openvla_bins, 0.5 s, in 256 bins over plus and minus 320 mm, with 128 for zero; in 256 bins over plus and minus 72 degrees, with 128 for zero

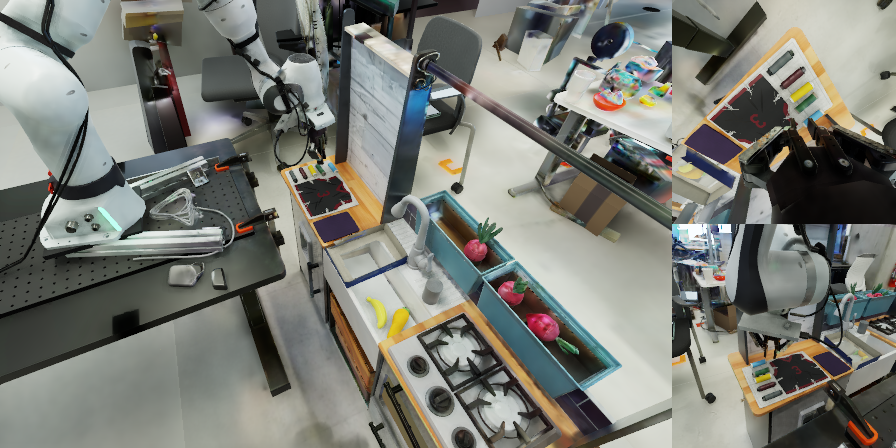R -50 -222 1189, 12 64 76, 24 -76 60, 23. Camera 811, 0 -68 -74

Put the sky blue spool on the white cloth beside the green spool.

133 129 113 121 90 99 71
